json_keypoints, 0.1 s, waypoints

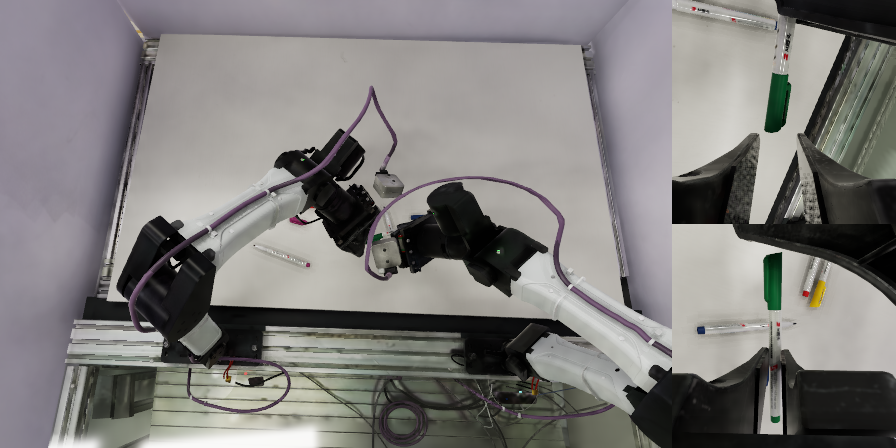R 227 -66 116, 22 65 -73, 81 30 51, 9. L 204 19 103, -21 -60 -77, -78 -37 50, 33. Camera 3 47 880, 29 2 -96, 4 -100 -1
{"right": {"points": [200.9, -144.1, 203.2, 215.1, -70.5, 108.3, 238.7, -61.8, 123.0]}, "left": {"points": [228.9, 90.5, 195.7, 182.7, 8.7, 116.3, 224.4, 28.6, 89.6]}}

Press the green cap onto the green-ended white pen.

{"right": {"points": [201.6, -139.9, 203.0, 214.3, -61.2, 112.8, 230.6, -55.0, 122.7]}, "left": {"points": [254.1, 135.3, 226.6, 210.0, 44.8, 155.9, 253.8, 60.5, 129.0]}}
